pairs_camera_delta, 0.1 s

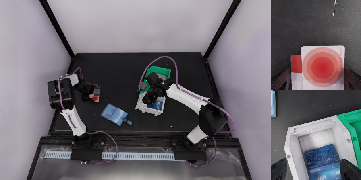R 75 51 935, -33 31 89, 51 -74 44, 64. L -304 49 1081, 35 46 82, -2 88 -48, 67. Camera 965, -2 -51 -86

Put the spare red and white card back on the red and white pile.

R: rotation rx=+0.0 ry=+0.0 rz=-0.1 grip=+1 | L: position x=+1 y=+7 z=-1 rotation rx=-1.5 ry=-0.1 rz=-1.0 grip=-1
